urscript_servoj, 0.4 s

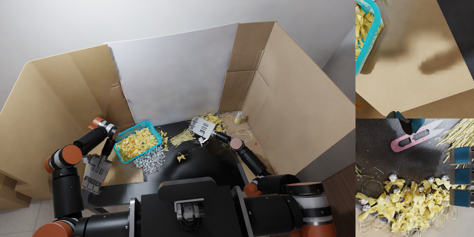R joints -72 100 -114 68 -120 23 -89, 565 -165 64, 18 -31 -93, -95 -30 -9, 55, tips -99 -58 141, -110 -127 142, -84 -144 139, -57 -160 136. L joints -16 80 54 -57 56 -114 -7, 397 482 142, 59 0 -81, -81 1 -59, 145, tips -104 35 147, -157 205 127, -127 221 126, -94 234 127. Camera -110 30 1285, 57 -4 -82, -10 -99 -2
servoj([-1.2516, 1.7463, -1.9837, 1.1900, -2.0902, 0.4082, -1.5487]) # right
rq_move(157) # right
set_thumb([-0.099, -0.058, 0.141]) # right
set_index([-0.110, -0.127, 0.142]) # right
set_middle([-0.084, -0.144, 0.139]) # right
set_ring([-0.057, -0.160, 0.136]) # right
servoj([-0.2783, 1.3887, 0.9488, -0.9921, 0.9704, -1.9929, -0.1239]) # left
rq_move(1) # left
set_thumb([-0.104, 0.035, 0.147]) # left
set_index([-0.157, 0.205, 0.127]) # left
set_middle([-0.127, 0.221, 0.126]) # left
set_ring([-0.094, 0.234, 0.127]) # left

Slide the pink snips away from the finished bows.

servoj([-1.3169, 1.7312, -1.9903, 1.2594, -2.1320, 0.3954, -1.5178]) # right
rq_move(152) # right
set_thumb([-0.100, -0.058, 0.140]) # right
set_middle([-0.083, -0.144, 0.139]) # right
